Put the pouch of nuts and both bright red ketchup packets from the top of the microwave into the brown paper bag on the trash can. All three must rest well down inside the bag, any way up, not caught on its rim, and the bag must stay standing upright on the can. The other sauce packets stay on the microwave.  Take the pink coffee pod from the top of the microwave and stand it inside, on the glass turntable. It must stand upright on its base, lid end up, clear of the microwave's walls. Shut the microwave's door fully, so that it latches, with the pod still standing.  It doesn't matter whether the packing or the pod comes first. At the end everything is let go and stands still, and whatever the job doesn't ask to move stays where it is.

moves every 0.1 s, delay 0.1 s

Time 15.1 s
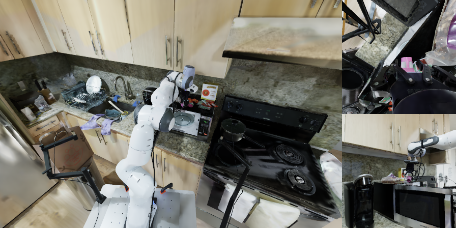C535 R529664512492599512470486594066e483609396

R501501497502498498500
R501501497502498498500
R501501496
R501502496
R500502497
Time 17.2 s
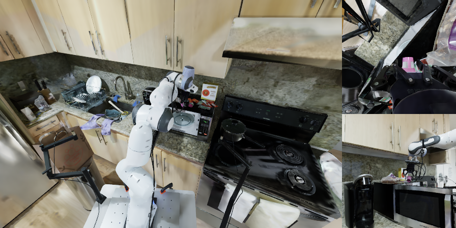C535 R529664511494599514468485593066e482607394

hold
hold
hold
hold
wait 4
R499500499500500500460
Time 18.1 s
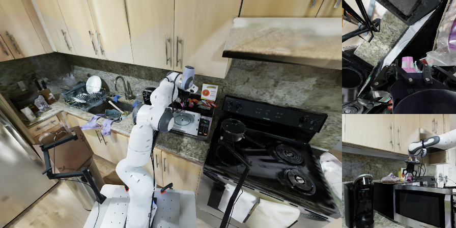C535 R530664512494599514468485593066e482608394

R499500499500500500460
R499500499500500500460
R499500499500500500460
R499500499500500500460
R499501498500500500461
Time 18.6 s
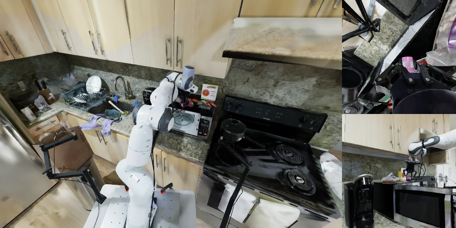C535 R529664512494599514468485593040e482608394

R499501498500500500461
R499501498500500500461
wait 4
R499497498
R499494498
R499483497
R498473496
R497466493
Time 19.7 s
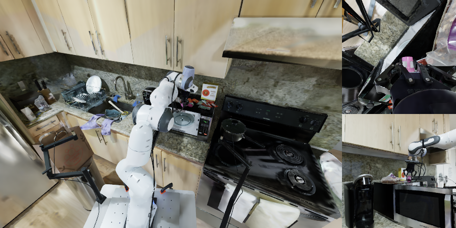C535 R529662511493599514467485593040e482607393

R497464491
R497470492
R499478494
R501487497
R502493499
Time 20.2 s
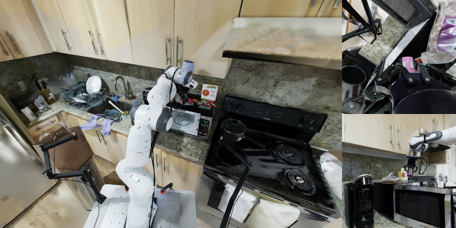C535 R527653508494599514467485593040e480606392

R503496501
R503496501
R503496501
R503496501
R503496501
R502497502
R502499502
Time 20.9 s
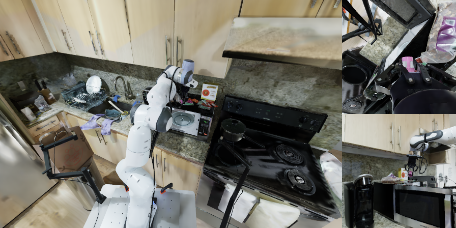C535 R528652507494599514467485593040e480606391

R501500503
R501502503
R500502503
R500501502
hold
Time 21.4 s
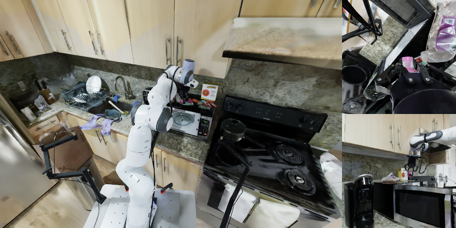C535 R528652508493599514468485593040e481606392

hold
hold
hold
hold
hold
